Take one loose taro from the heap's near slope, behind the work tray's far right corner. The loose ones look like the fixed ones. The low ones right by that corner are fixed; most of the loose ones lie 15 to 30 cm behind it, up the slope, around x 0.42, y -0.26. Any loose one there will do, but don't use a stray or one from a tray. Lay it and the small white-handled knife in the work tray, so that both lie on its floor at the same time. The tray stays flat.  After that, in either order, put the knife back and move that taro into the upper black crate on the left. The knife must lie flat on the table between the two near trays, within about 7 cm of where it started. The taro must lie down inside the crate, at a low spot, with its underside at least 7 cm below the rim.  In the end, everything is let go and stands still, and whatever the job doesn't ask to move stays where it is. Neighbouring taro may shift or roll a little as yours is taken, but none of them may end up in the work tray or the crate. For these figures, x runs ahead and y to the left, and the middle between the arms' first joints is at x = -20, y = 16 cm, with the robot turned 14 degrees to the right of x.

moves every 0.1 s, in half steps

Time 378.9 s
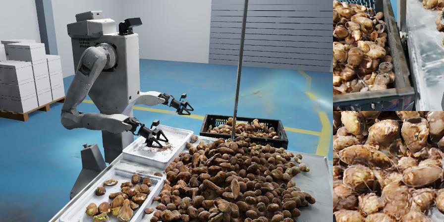C520 R498684621586539467465497406089e352670681 L545682742589535470467503406089e392671790

R534492502502496506469
R568478504505494509469 L498502507
R613458505506488513482 L498502507
R633446503507484517500
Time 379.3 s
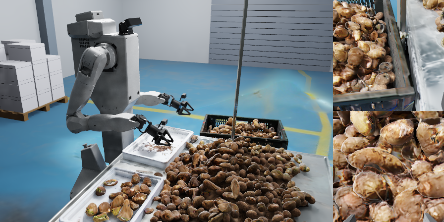C520 R509683623583549473470498405056e363675675 L545682742589535470467503406089e392671790

R647454502507482523500e672540407
R664462503511480528500e673518321
R663472500510482524500e657492265
R658484491506482525500e651472250
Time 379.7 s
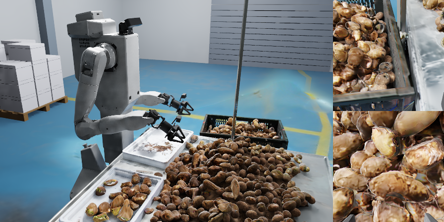C520 R526681626581557483478502403057e380678659 L545682742589535470467503406089e392671790

R635498477500486521500e631466288
R617508472497490518500e614464326
R592512472498494513500e588466366
R566512469497498509500e563470401
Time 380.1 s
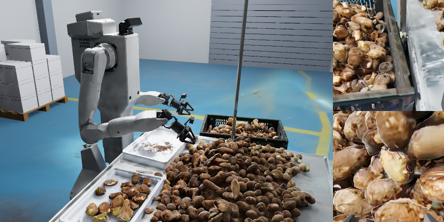C520 R541683625576563487483501401057e393675638 L545682742589535470467503406089e392671790

R537500472e537480443
R515488481
R503492497
R504498507
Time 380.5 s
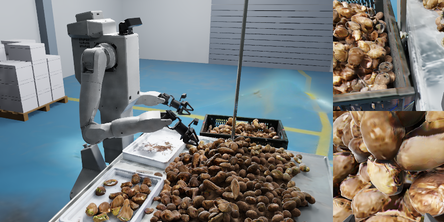C520 R544684621575565486483499402057e397673631 L545682743589535470467503406089e392671790

R503496503
R503496501
R503498501
R501498502
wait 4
R515514500
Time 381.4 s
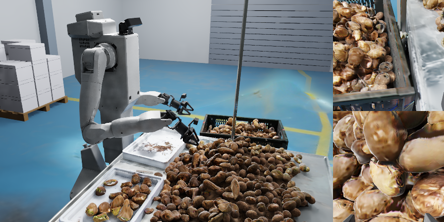C520 R545683622576564486483499402057e398673631 L545682743589535470467503406089e392671790

R527528498
R539540498
R547538496e535486472
R548532493e535484466
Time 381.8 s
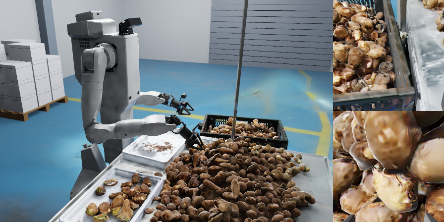C520 R552692624576564488483501401057e403672631 L545682743589535470467503406089e392671790

R543528484
R535518472
R529516485
R522514497e517490482
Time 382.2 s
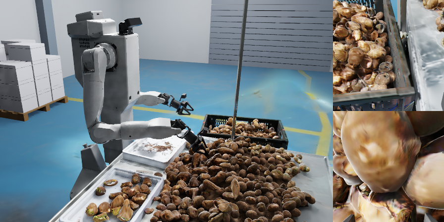C520 R558697621575564486482500402057e408671627 L545682743589535470467503406089e392671790

R518510498e514488479
R511502495
R504498492
R503498495499500498460
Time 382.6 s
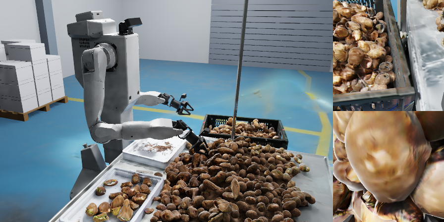C520 R559698620576564486482499402053e410670626 L545682743589535470467503406089e392671790

R503498495499500498460
R503498501501498497460
R503498501500500500460
R503498501500500500460
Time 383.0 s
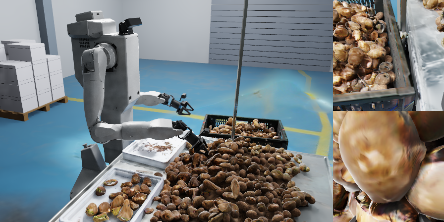C520 R559698620576564486482499402048e409669625 L545682743589535470467503406089e392671790

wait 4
R482484503
R463470507
R440458535500498500490
R421464556499496503490e432500490
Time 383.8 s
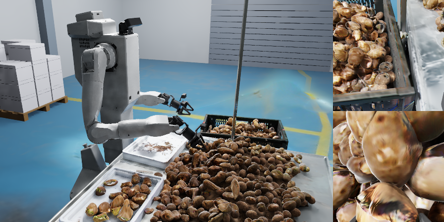C520 R553690624577562486482500402048e404669624 L545682743589535470467503406089e392671790

R420472594501478502490e431488467
R428476612499462503490
R435478606496460501490
R440476604496458499490
